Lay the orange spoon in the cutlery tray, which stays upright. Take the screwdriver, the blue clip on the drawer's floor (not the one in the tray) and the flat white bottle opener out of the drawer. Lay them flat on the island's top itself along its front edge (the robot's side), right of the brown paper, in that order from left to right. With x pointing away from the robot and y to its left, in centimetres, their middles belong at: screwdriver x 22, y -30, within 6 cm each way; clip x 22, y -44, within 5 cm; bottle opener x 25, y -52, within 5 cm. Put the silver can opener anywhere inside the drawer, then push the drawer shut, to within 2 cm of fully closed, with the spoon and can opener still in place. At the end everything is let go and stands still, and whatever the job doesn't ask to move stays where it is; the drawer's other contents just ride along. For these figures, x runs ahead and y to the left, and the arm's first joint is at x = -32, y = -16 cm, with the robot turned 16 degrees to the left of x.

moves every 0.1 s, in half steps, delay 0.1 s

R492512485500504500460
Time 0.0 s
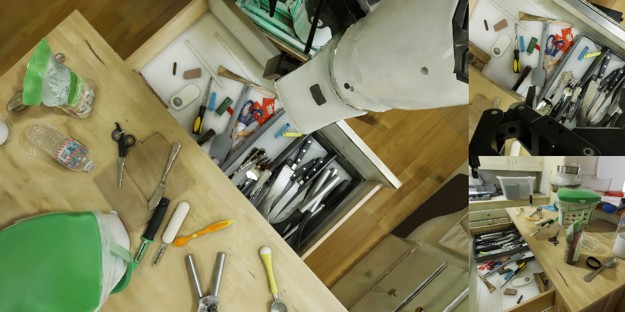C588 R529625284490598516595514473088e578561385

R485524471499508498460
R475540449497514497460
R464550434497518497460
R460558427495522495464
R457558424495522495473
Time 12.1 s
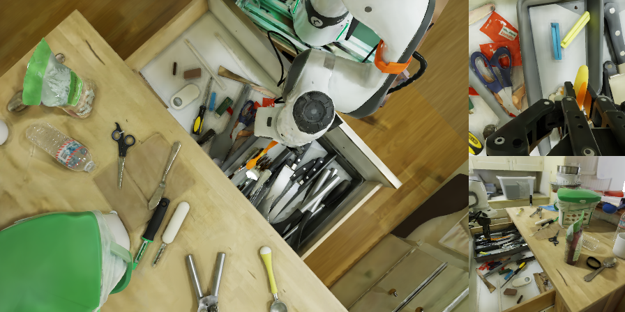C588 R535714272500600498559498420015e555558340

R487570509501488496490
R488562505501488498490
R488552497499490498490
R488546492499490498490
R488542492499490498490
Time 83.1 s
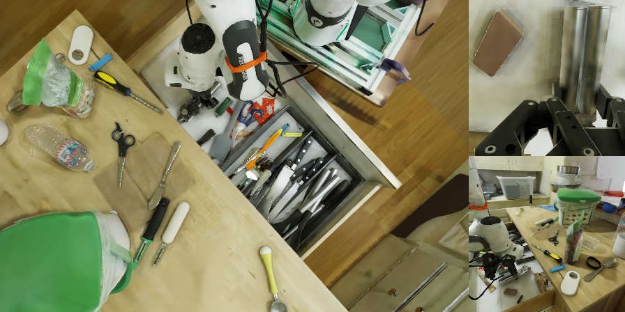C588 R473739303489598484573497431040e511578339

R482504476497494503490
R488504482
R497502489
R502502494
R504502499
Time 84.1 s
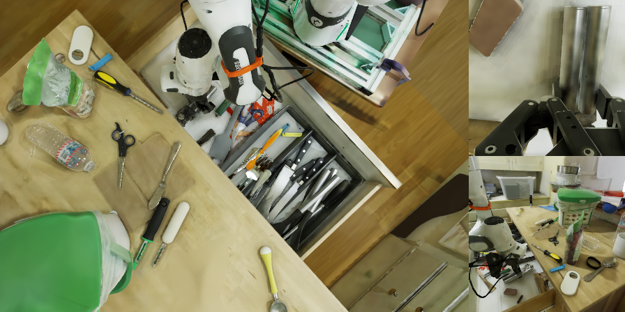C588 R470739300487598483575498434040e510578338

R511446511501500498530
R514422518503498497522
R528406518510496494514
R543398516517492492505
R564404501518494495500
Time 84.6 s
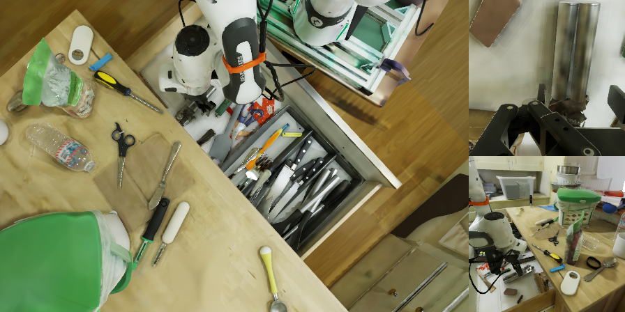C588 R471733299490598483576497435069e515574340

R580412487518498497500
R594426476515502498500
R601438474511504497500
R599448473509508498500
R596456477508510500500
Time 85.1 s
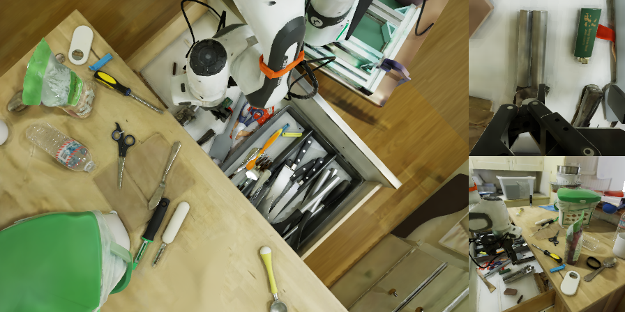C588 R484723293492599492579502438069e534565335

R593460478508510502500
R595464478506510502500
R596464477503512503500
R593466478503512503500
R591466479503512505500
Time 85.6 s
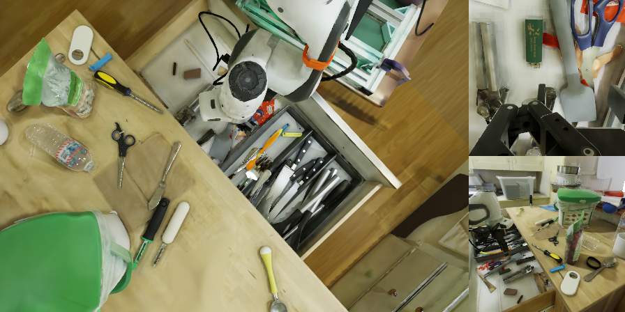C588 R501720284490599495578505437069e544562335

R591464479502512507500
R588464481502512507500
R588462483500512508500
R587460487500510508500
R587458487499510510500
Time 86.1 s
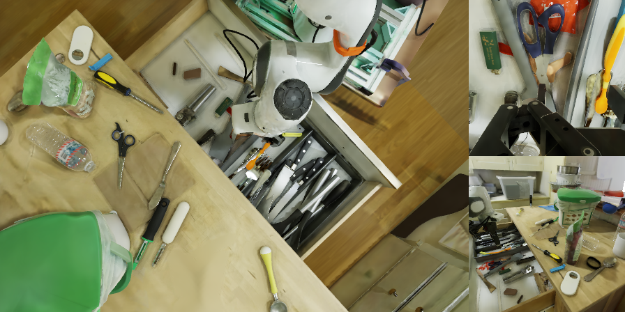C588 R518717276487599496575507435069e550560337

R586456490499510512500
R585454492498508514500
R582450496498508514500
R580448497496508515500
R579446501495506517500
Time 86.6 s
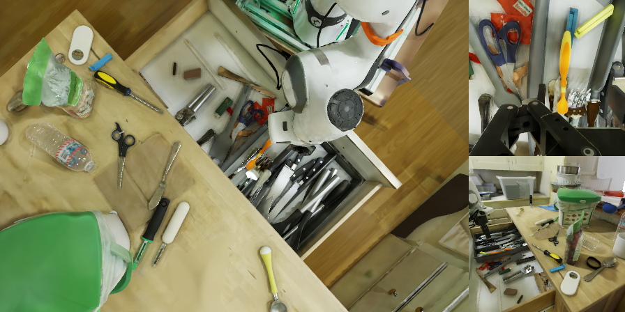C588 R535712271482598495574510434069e555558341

R576446502493506517500
R573446506493506519500
R571444507493506519500
R571444507492506521500
R571444507490504520500
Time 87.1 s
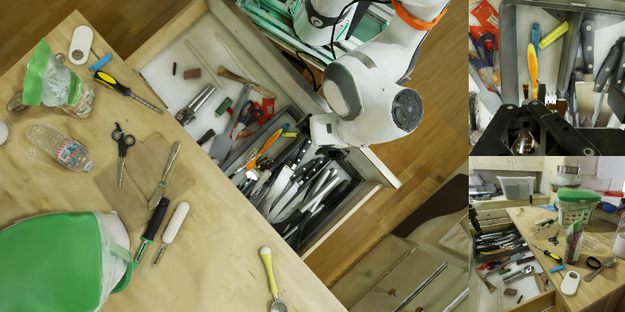C588 R553706268476597492574513434069e561556348

R569444506490504520500
R569444505488504520500
R568446502488506522500
R570448503488506522500
R570452501487504523500
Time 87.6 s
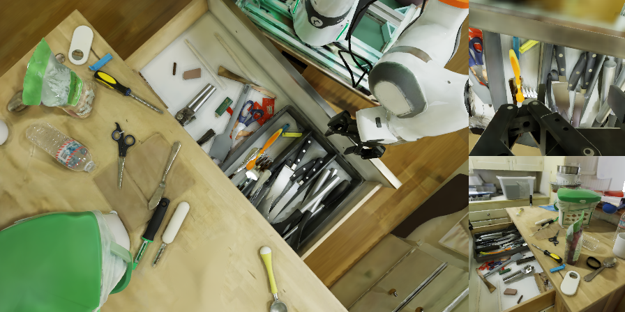C588 R570699268467594487574517435069e566556354

R572458501485502523500
R571468499485502525500
R571478497485502525500
R567498491484500527500
R564518485484500527500
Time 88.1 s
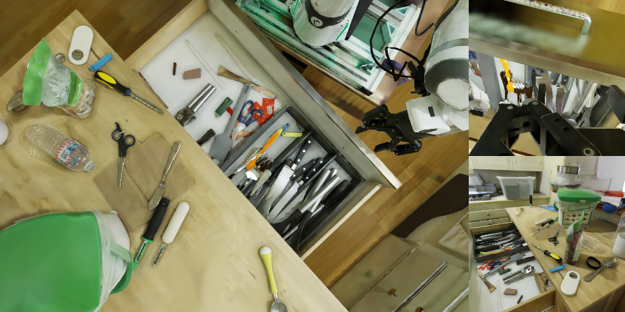C588 R588695269458588480574521437069e571556354

R555542480484500527500
R550560476485500525500
R540574474483500522500
R533582470483500522500
R524588467483500522500
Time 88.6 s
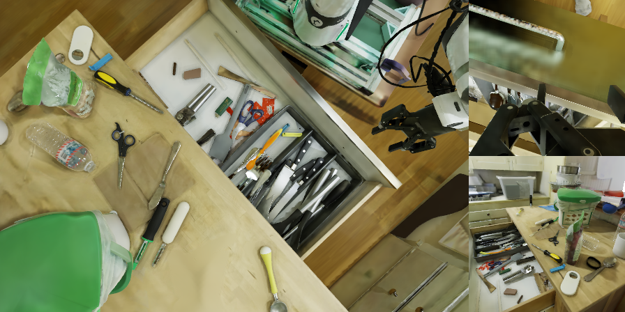C588 R600704269448580472574527439069e576560338

R518586465482500520500
R509562467483502516500
R499552465481502516500
R492540461481500516500
R488534459479500515500
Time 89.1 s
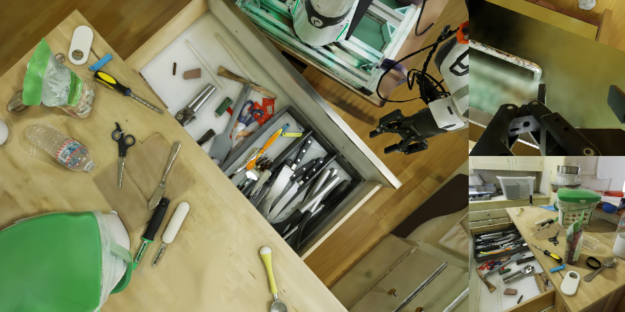C588 R604719268441574468573531439069e583570318

R489528464480500513500
R489516466482500512500
R487508465480500511500
R483502464480500511500
R481500464478500511500
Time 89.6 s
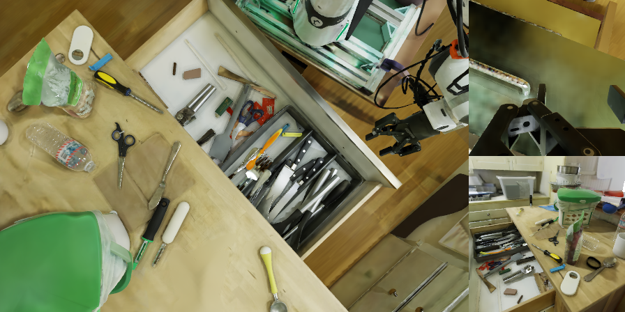C588 R604726267438570465572533439069e588577311

R481500464478500511500
R481502464478500511500
R483502464478498511500
R484496467481498509500
R486490469483500508500
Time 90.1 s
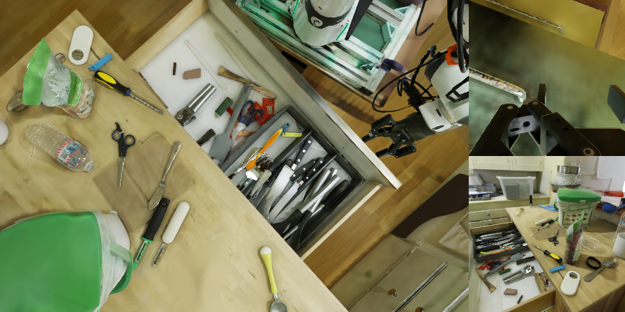C588 R603730265435566461571533438069e591581308

R488484470484500506500
R488480468484500504500
R488480470484500504500
R488480470484500504500
R490482476489500503500
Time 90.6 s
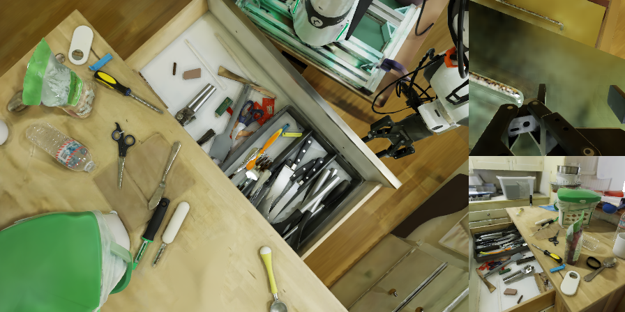C588 R602730264434563460570533437069e592582307

R494488486493500502500
R496490493
R499492498
R500494500
R500496500
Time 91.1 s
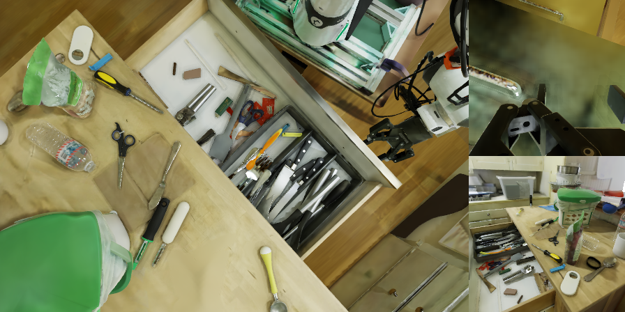C588 R601729261433561457570531435069e592582307

R500496500
R498496501
hold
hold
R497500503
R497500503
R497500503
R497500503
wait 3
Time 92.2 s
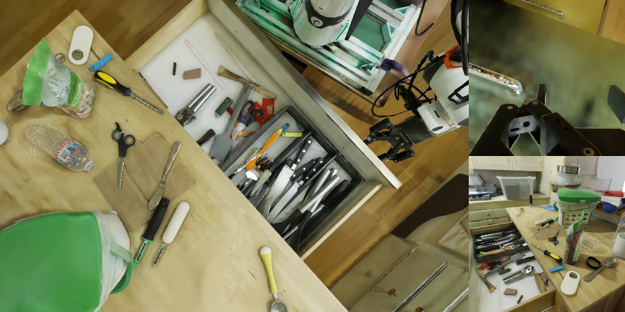C588 R601728261433561457570531435069e592582308

hold
hold
R493502494500500500460
R487502488500500500460
R480502482500500500460
R479502478501498498460
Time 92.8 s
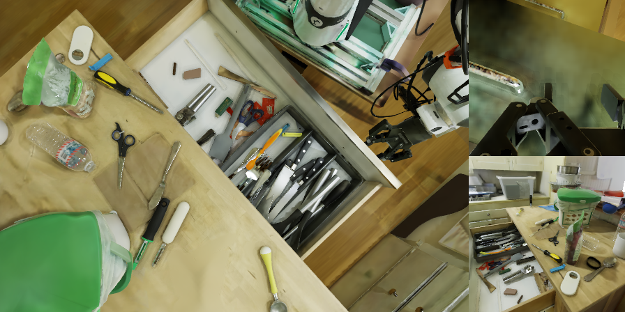C588 R600728261433560457569531435052e592582308

R477502477501498498460
R477504477503498497461
R476502475502498499470
R471502469502498499479
R467500462502498501488
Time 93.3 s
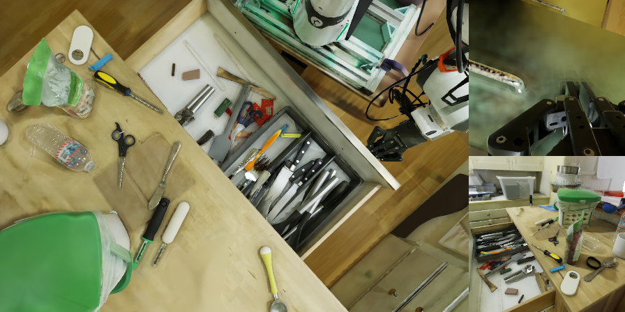C588 R597728258433560457569530435007e591581307

R462500458
R454500450
R448500446
R442500440
R437500435
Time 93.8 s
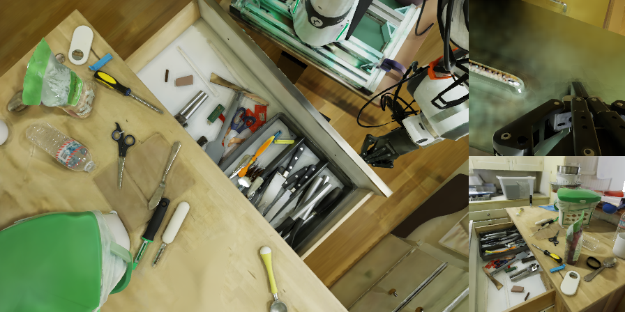C588 R591728253433560457569531435000e588581306

R430500429
R427500426
R423500425
R422500422
R422500422
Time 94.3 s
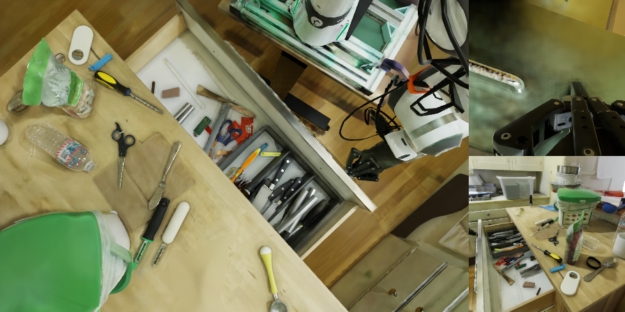C588 R579728243434561457570530435000e582581304

R422500422
R424502423
R424504421
R424506421
R425508419
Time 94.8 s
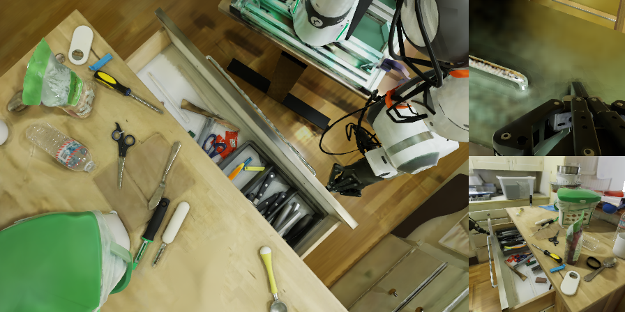C588 R567727232433561457570530435000e576581302

R425512419
R423514417
R423516417
R423518417
R422518414
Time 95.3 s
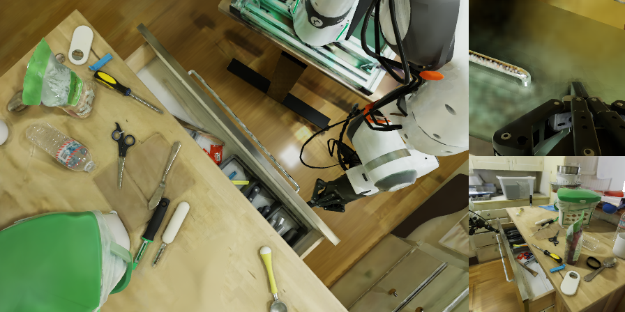C588 R554726221434561457570530435000e571582300

R422518414
R422520414
R420520414
R421520416
R429520420
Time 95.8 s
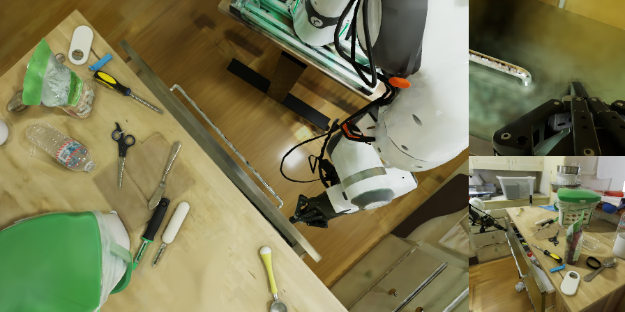C588 R542726210433561457570530435000e565586296

R440520432
R449520438
R459522447
R467524454
R472524459
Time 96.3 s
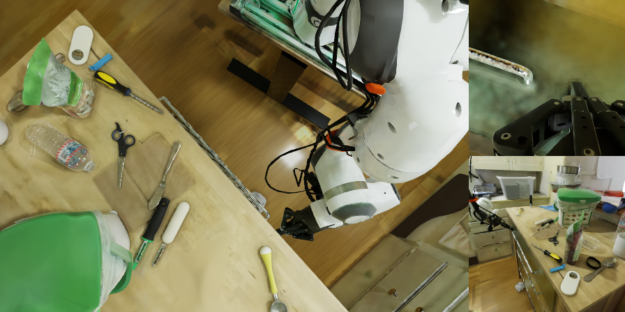C588 R533725202433561457569531434000e561589294

R477524463
R479524465
R479524465
R479524465
R477524463
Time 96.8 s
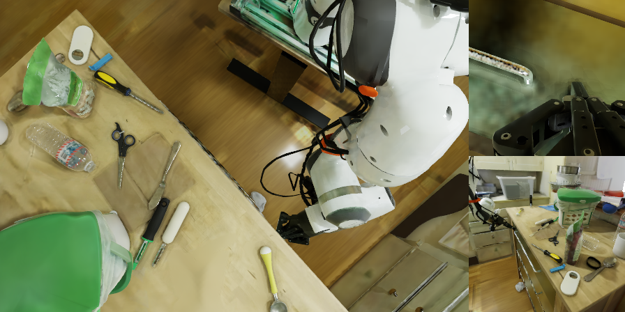C588 R530725199433561458569531434000e560590293

R480524466
R484524469
R488524474
R490524476
R491522479
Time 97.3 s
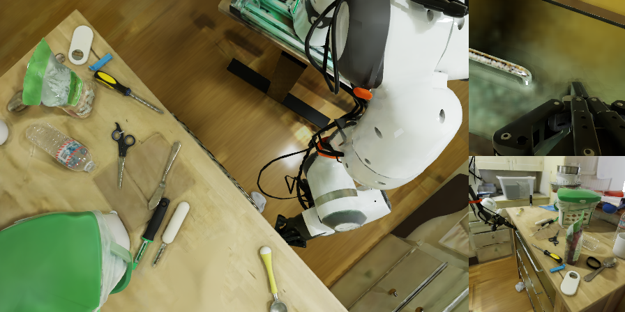C588 R528726197433561457569531435000e559591292

R490514483
R500500500
R500500500
hold
hold
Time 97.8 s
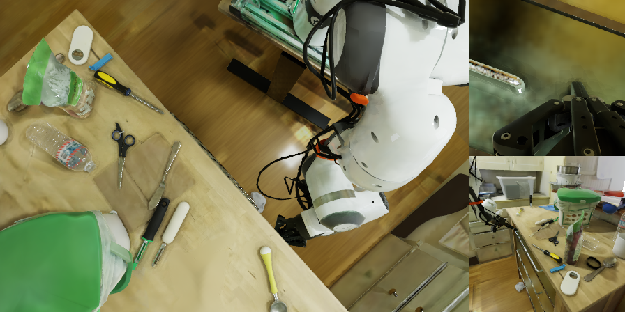C588 R529728197434561457570531436000e559593291

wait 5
R511490513500502500540
R525484523500502500540
R541476540500502500540
R555468555500502500540
R551468556500502500540
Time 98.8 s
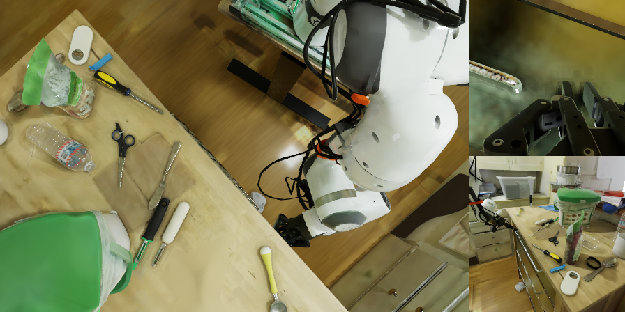C588 R530728197434562457571531437024e560593291

R551464564500504500540
R546464567498506499540
R542464567498508499540
R535468561498508499534
R532470558498508499525
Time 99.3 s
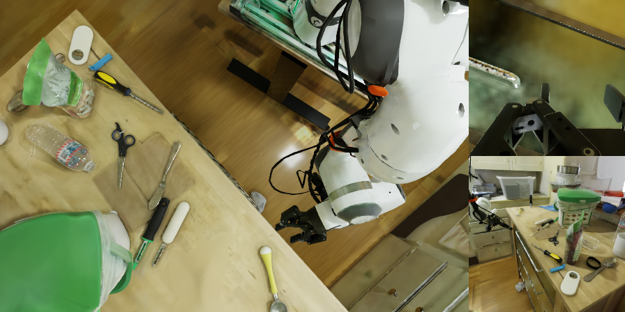C588 R538725202435561455572531438067e562589294

R526472555500508500517
R525474553500508500508
R524476550500508500500
R524476550498506499500
R524476550498506499500
